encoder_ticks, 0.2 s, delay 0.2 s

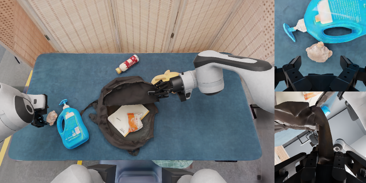R joints 120 -37 -120 -131 47 112 31, 436 -38 210, -27 94 -20, -83 -12 55, 10. L joints 50 0 -11 -154 0 154 69, 324 508 103, 0 0 -100, -97 -25 0, 83. Camera 150 6 878, 40 3 -92, 5 -100 -1
3408,1633,688,561,2585,3327,2401,10,2621,2048,1917,300,2050,3795,2832,83

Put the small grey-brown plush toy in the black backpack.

3408,1633,688,561,2585,3327,2401,0,2627,2074,1925,326,2062,3793,2836,85
